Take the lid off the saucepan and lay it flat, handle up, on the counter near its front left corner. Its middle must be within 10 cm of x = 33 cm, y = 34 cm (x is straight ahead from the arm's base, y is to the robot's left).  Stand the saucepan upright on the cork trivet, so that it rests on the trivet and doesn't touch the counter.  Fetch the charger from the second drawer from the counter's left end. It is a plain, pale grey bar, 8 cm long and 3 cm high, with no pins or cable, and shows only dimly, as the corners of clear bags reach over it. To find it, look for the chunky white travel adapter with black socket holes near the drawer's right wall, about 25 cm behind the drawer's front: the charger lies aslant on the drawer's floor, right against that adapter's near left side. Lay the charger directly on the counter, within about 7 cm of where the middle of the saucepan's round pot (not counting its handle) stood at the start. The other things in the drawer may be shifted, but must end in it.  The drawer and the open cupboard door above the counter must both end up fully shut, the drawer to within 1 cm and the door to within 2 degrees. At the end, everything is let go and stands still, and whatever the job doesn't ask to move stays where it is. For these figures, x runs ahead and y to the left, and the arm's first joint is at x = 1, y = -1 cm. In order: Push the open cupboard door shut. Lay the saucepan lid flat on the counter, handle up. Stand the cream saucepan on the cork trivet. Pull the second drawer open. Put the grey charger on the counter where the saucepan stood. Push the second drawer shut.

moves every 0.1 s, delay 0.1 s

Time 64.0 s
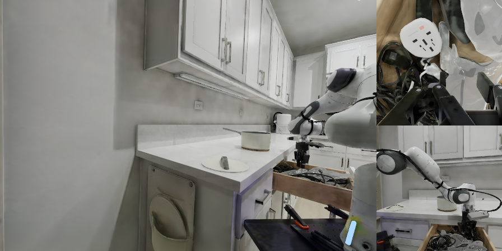C503 R697579507499600498483498401044e674460403

R507508509501494498500
R507507507501495498500
R507506506501495498500
R507507505501495498500
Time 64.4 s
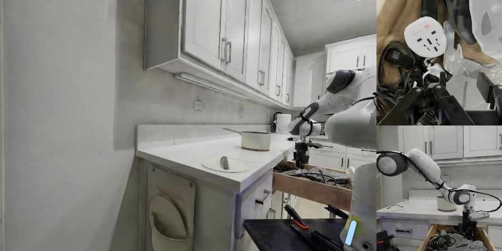C503 R697579508499600499485499401044e674462404

R506507505501496498500
R505506505501497499500
R503505504
R502502503
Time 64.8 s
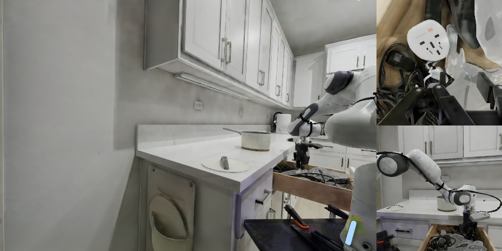C503 R698581509501600499489499401044e674462405

hold
hold
hold
hold
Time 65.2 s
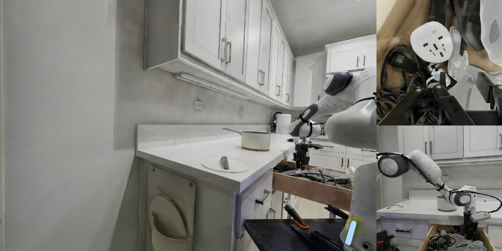C503 R699581509501600499489499401044e674463406

R499500499
R498500498
R498500498
R498500498
R499500498
R498500498
R498500498
R499500498
R499500498
R499500499
R499499499
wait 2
R499507501
R499514504
R500520505
R501524506
R502523507
R503521507
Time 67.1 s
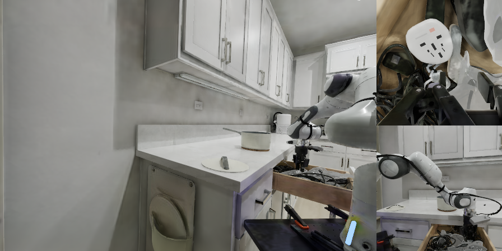C503 R698587509499600499489499401044e674465406

R506517508
R508513508
R512510508
R515510507
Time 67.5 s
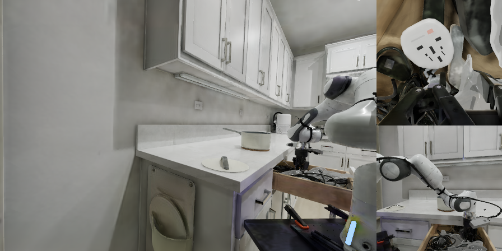C503 R698590509499600500489499401044e675467407

R515514506
R513516505
R511516504
R509519503
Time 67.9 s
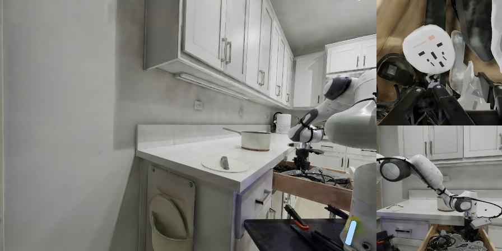C503 R700590509499600500488500401044e675468407

R507520504
R506523503
R506523503
R506523503
R506523502
R506523502
R506523502
R506523502
R506523502
R506523502
R506523502
R507518501
R509513499
R510509498
R512505497
R512507496
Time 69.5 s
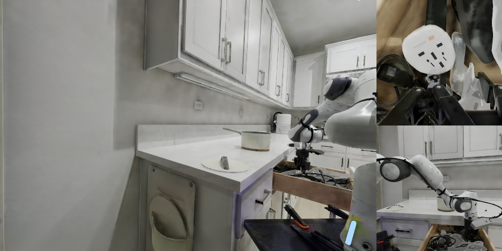C503 R700590509499600500488500401044e676468408

R511509497
R508512498
R505513500
R504512502
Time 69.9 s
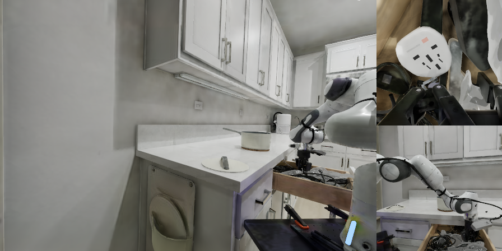C503 R702592508499600500487500401044e676468407

R503514502
R502516502
R502517502
R502516502
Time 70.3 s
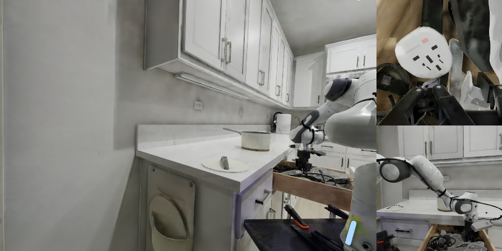C503 R702592508499600500487500401044e676469408

R502515502
R502514502
R502513502
R502512502
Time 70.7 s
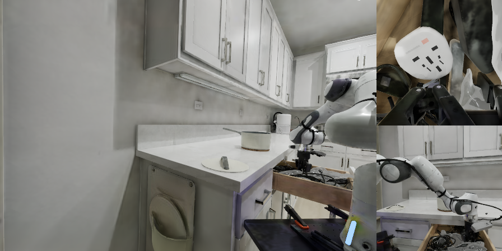C503 R702593508500600500487500401044e676469408

R502510502
R502509502
R502509502
R502508502
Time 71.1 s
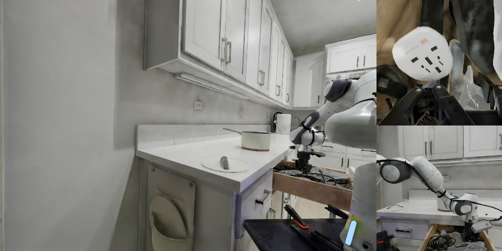C503 R702594508500600500488500401044e676470408

R502507502
R502507502
R502507501
R502507501
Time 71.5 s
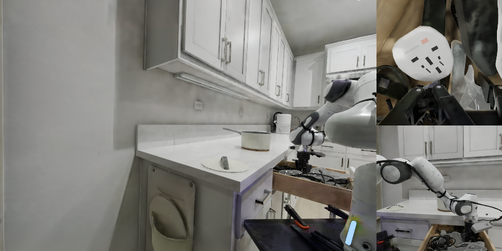C503 R702594508500600500488500401044e676470408

R501506501499500500460
R501506501499500500460
R501507500499500500460
R501508498499500500470
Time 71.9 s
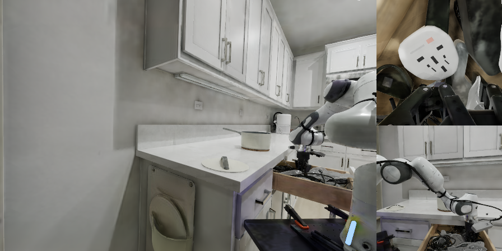C503 R702594509501600501489501401030e676470408

R501508498499500500470
R501508498499500500470
R501508498
R501508498
R501508498
R501508498
R501508498
R501508498
R501508498
R501508498
R501508498
R501508498
R501508498
R501508498
R501500498
R501493499
R500485499
R500477499
R500462499
R500447499
R499435498
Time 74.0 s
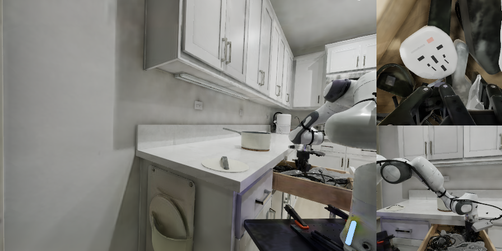C503 R703591510501600501489501401030e676468408

R498429496
R497444494
R497462492
R497478491498500502490
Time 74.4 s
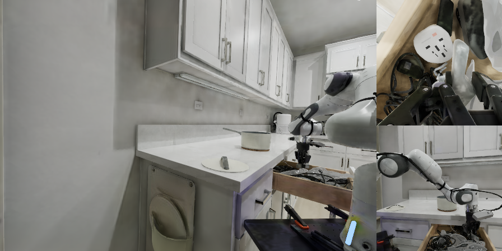C503 R703576512503600501489502401030e674463405

R496487490498500503490
R496490492
R497492494
R498493496
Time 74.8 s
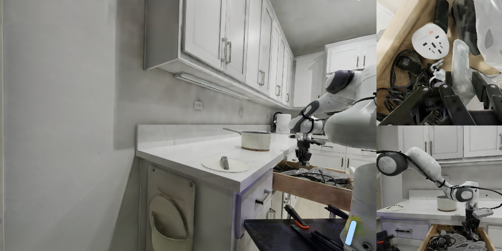C503 R703574510500600500489500401030e674461404

R498496497
R499498499
hold
hold
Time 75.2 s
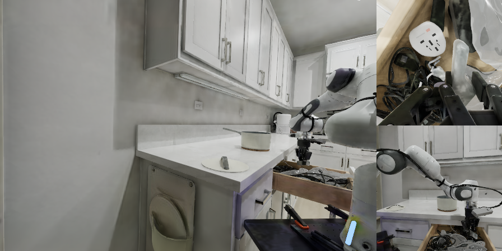C503 R702573509500600500489500401030e673460403

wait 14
R499490499
R496479496
R492458491
R488440486
R480427477499501500490
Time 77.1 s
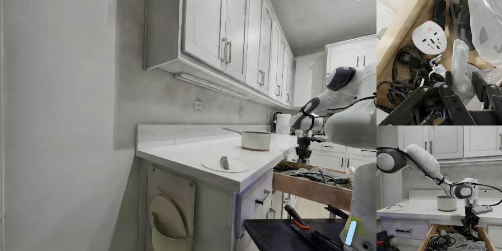C503 R702568510500600501488501401030e672457402

R474423470
R464432463498502499490
R456442458498503499490
R445458454498506499490
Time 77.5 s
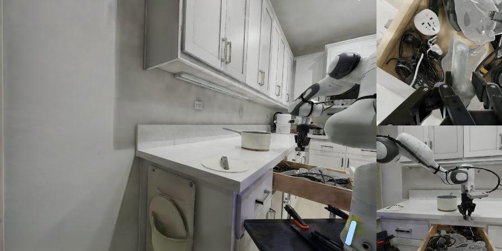C503 R695546506499600502487502401030e666446394

R437469450497508499490
R431479447497510498490
R427484445498512497490
R427487445498513497490
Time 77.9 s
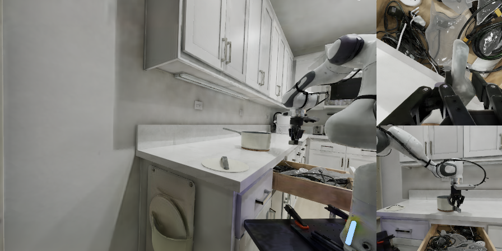C503 R672535496497600500481499402030e653435383

R428488447499513496490
R428491451501513496490
R429493454501513496490
R428497458502513495490
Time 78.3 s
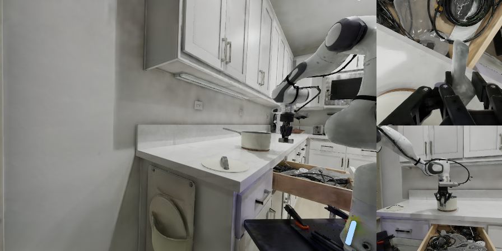C503 R647531484496600498471497404030e639428372

R429499462502513495490
R428503467502512495490
R428506471502512496490
R428508477502511497490e482498481
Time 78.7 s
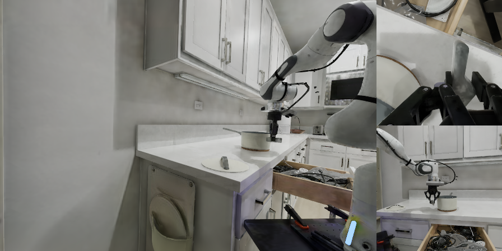C503 R625530476498600497463497407030e629426364

R429510482502511497490e489499489
R428511488502510498490
R429512492502510498490
R428514497502509498490
